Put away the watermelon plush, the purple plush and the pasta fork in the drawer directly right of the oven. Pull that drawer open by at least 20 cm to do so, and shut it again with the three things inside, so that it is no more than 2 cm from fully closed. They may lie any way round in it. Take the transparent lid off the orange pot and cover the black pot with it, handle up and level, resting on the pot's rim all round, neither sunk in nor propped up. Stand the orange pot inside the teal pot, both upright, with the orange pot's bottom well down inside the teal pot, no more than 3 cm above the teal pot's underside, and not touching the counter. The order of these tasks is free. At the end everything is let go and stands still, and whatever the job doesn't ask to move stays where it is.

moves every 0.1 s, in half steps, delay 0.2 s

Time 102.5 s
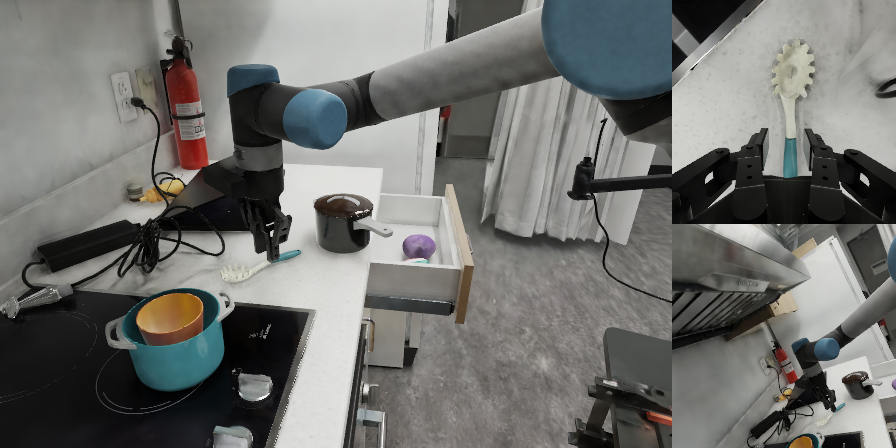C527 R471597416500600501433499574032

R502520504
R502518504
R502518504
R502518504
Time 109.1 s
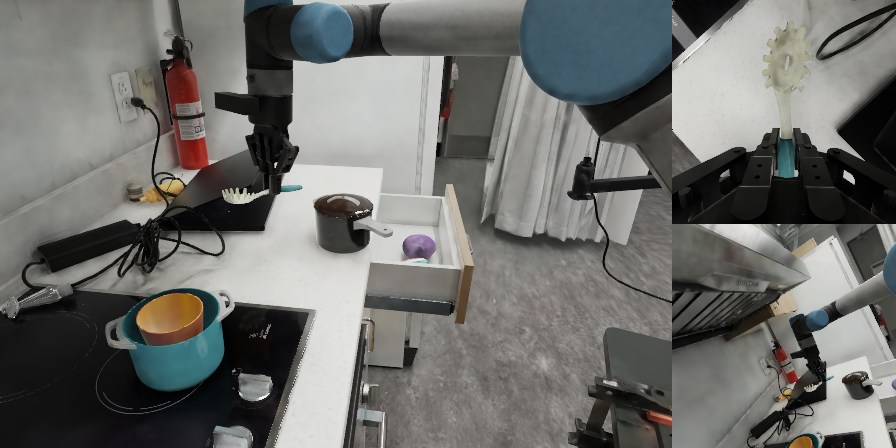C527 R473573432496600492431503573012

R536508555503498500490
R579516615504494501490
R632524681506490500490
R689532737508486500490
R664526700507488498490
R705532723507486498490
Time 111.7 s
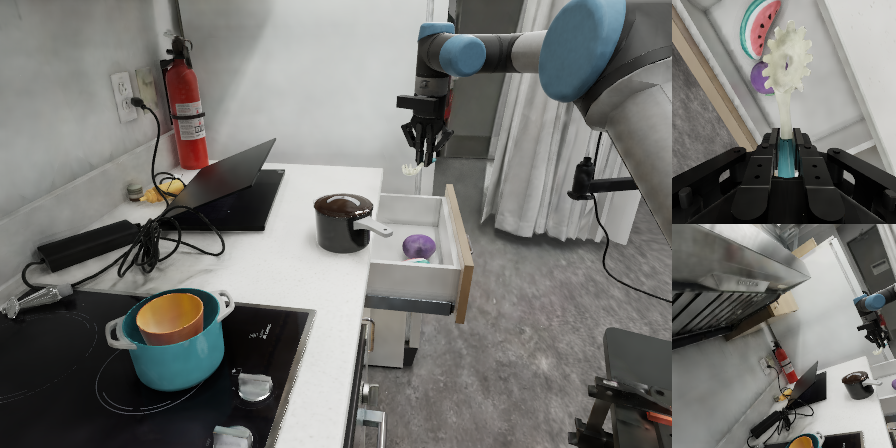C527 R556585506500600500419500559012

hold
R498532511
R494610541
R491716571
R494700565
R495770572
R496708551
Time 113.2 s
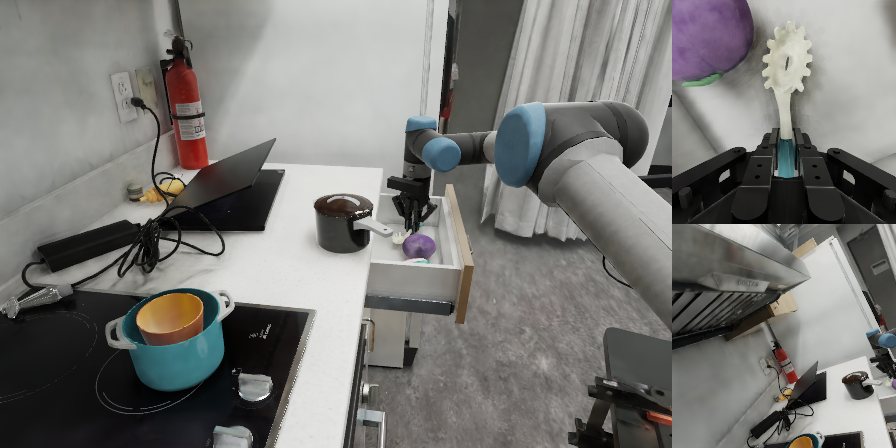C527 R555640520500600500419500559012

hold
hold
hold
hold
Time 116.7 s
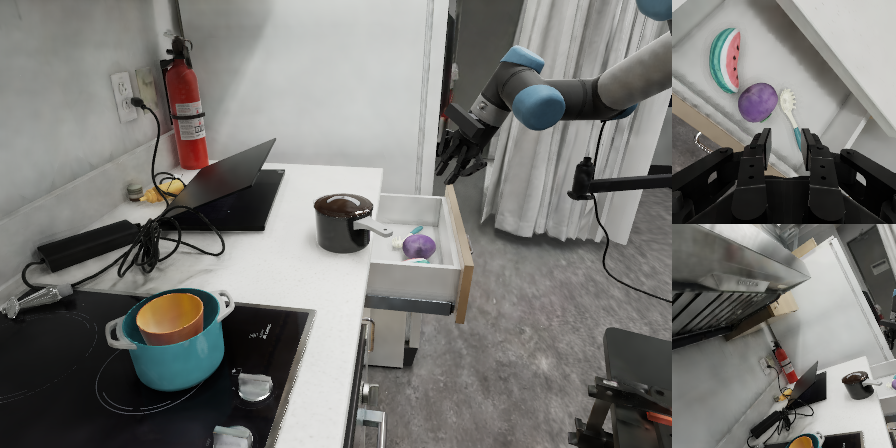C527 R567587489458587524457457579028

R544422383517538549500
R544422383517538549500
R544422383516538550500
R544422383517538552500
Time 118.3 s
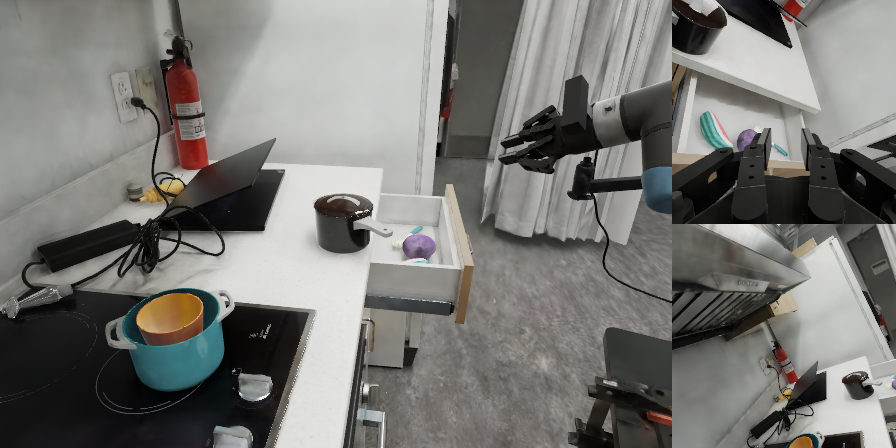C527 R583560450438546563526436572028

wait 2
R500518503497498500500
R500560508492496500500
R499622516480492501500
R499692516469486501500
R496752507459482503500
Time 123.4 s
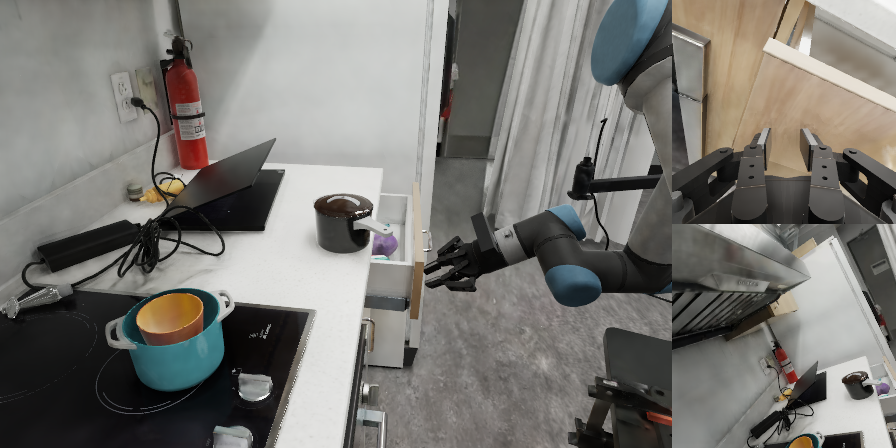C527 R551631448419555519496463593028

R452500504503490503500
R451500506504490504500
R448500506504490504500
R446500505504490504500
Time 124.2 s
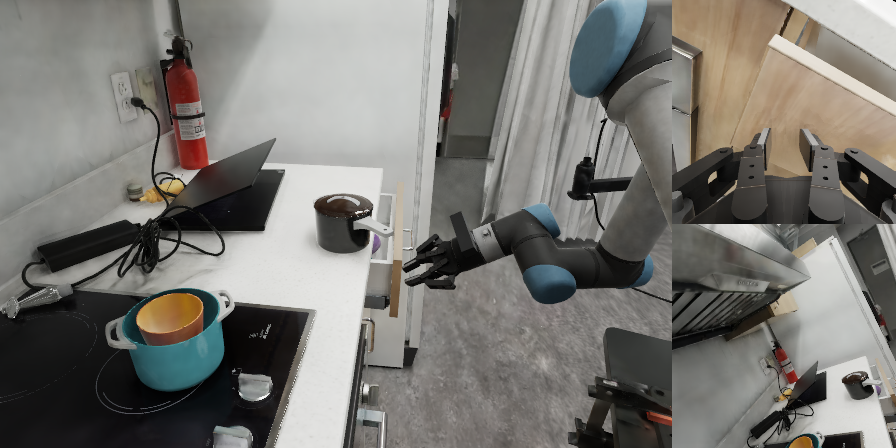C527 R540631450416553515490459591028

R452500504503490503500
R449500504503490503500
R449500504504490504500
R446500505504490504500
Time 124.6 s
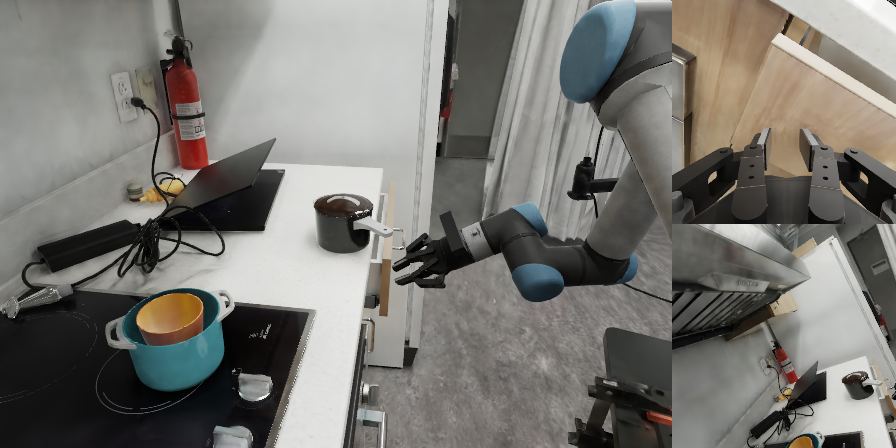C527 R535631451415552512487458590028

R446500505504488504500
R446500505506488503500
R452500504504490501500
R456500503503492503500
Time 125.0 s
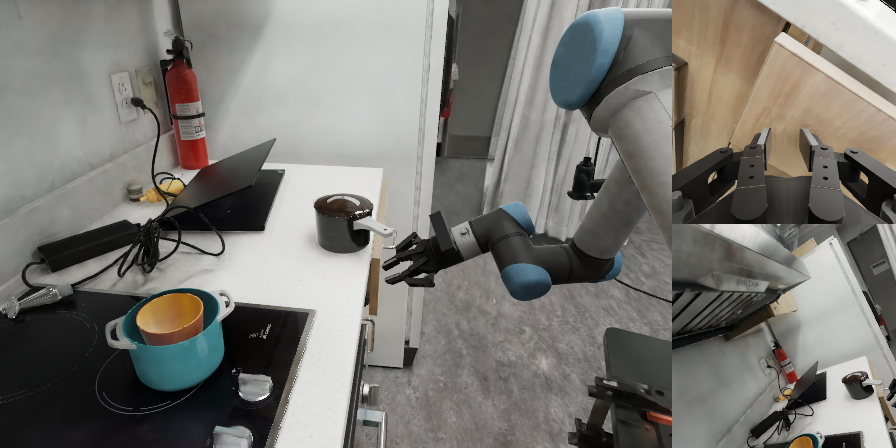C527 R529632452414551510484456588028

R459500503
R469500501
R476500499
R484500499
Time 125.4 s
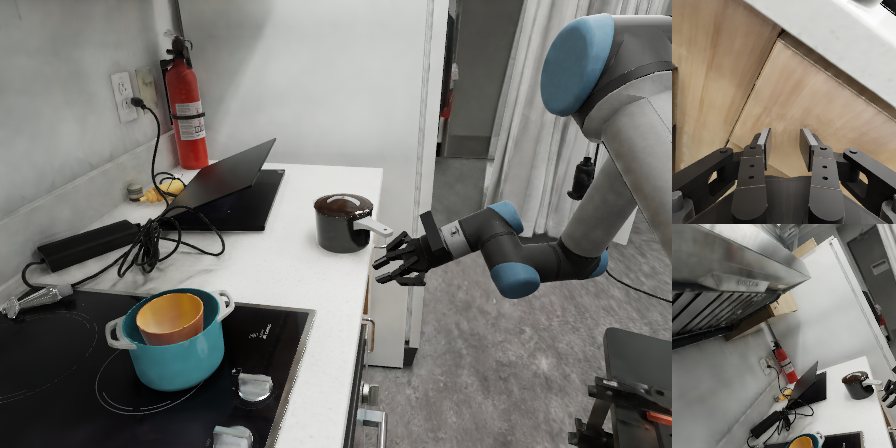C527 R524632453414550508482455587028

R489500498
R493500496
R494500497
R520482494
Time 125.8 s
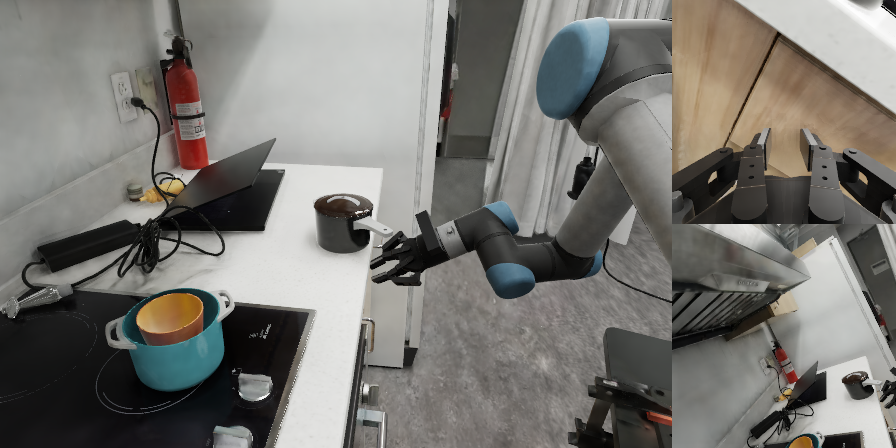C527 R523632453414550508482455587028

R545464490
R572446488
R590434486
R576444489
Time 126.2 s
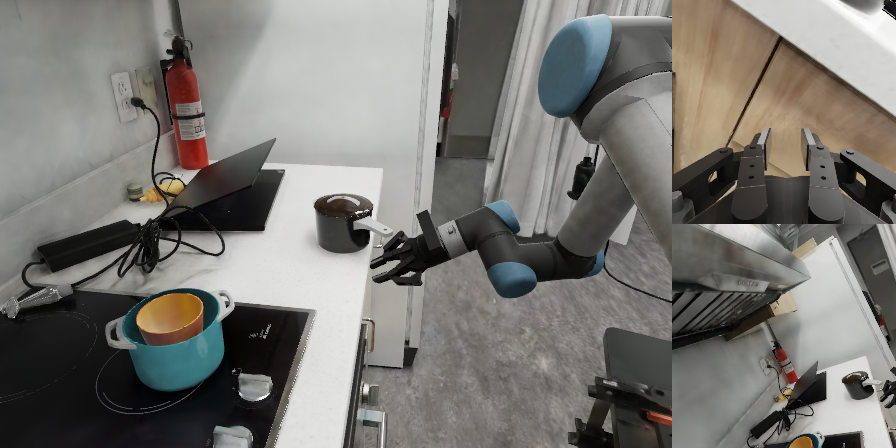C527 R525630452413550507481455587028

R555458494
R534474496
R520484499
R511490500
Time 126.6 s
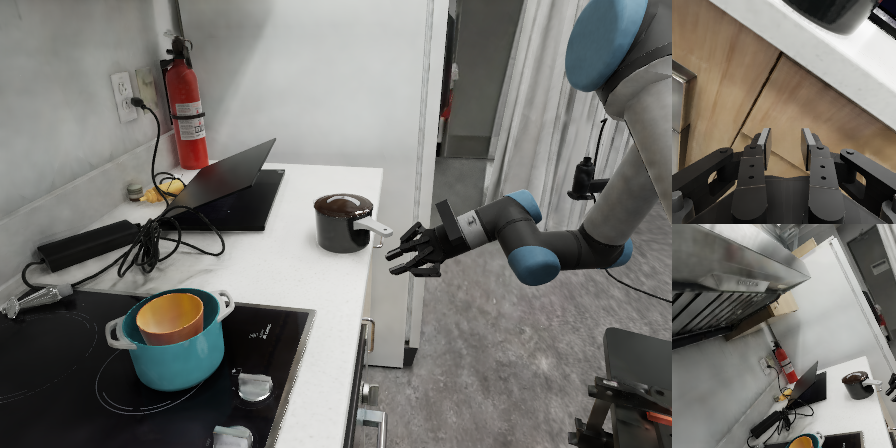C527 R533624451413550507481455587028

R507494501
R507494501
R504496501
hold
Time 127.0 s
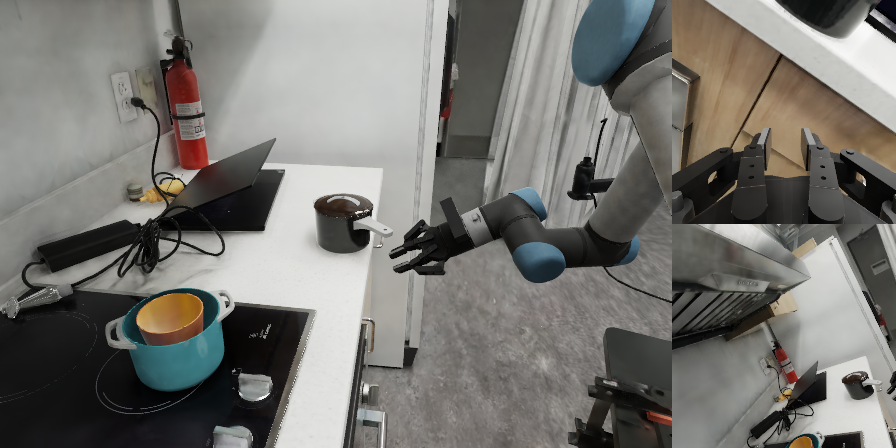C527 R534623451413549507481455587028

hold
hold
hold
hold
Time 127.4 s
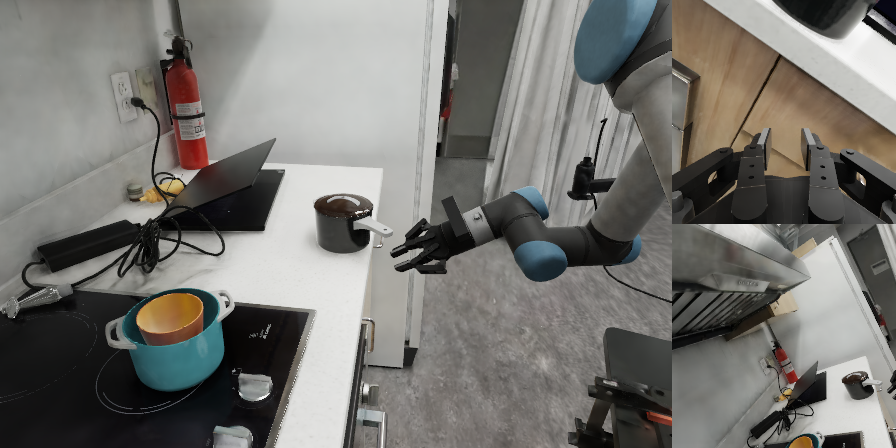C527 R535623451413549507482455587028

hold
hold
hold
hold
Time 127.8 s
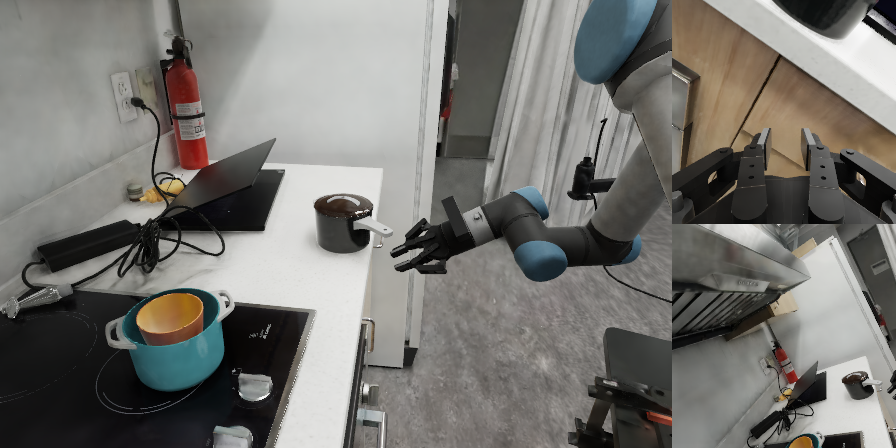C527 R535623451413549507482455587028

hold
hold
hold
hold
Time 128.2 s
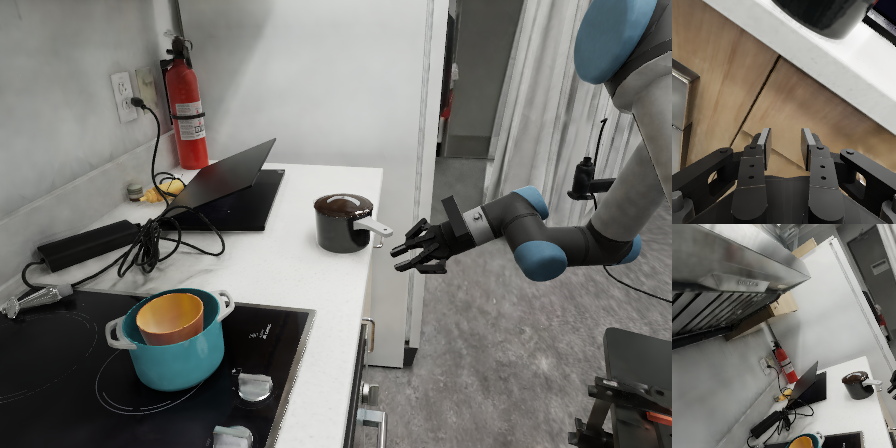C527 R535622451413549508482455587028

hold
hold
hold
hold
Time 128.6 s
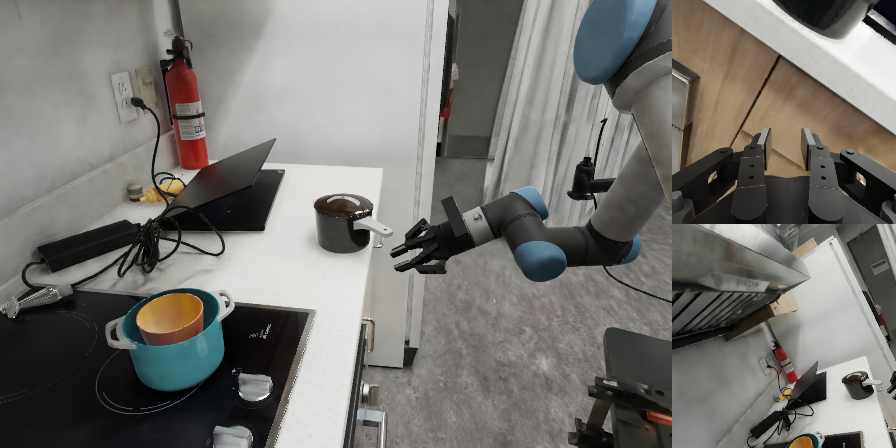C527 R535623451413549507482455587028

done
